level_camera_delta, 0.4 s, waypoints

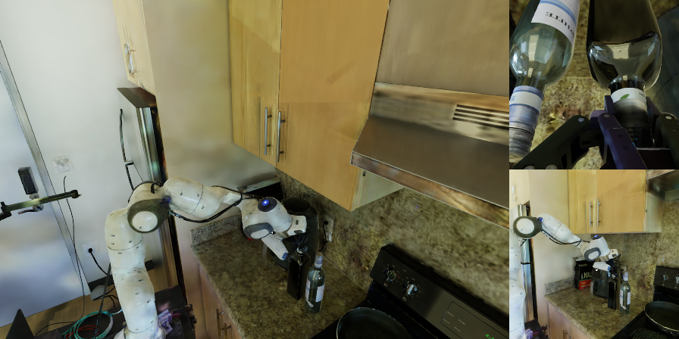R 205 790 897, 46 84 27, -51 0 86, 31. Camera 1056, 0 42 91, 100 0 0

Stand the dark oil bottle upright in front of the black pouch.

R438461529501496499470
